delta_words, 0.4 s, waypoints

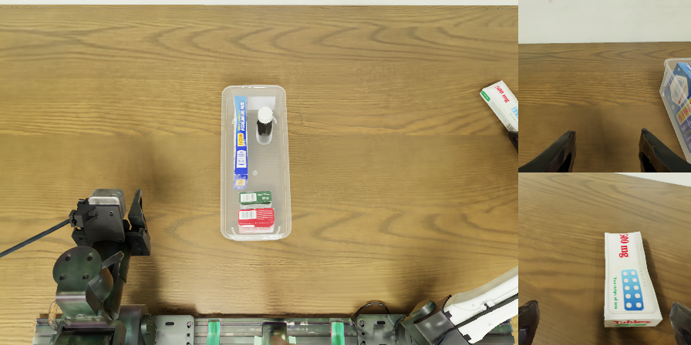R 573 823 376, -38 45 81, 91 2 41, 87. L -215 681 187, 0 33 95, 100 0 0, 40. Camera 893, 1 95 32, 100 -1 0

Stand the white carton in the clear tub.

R right 13 away 7 tipaway 5 ccw 2 tipleft 1 open 1 L up 1 tipaway 0 close 1
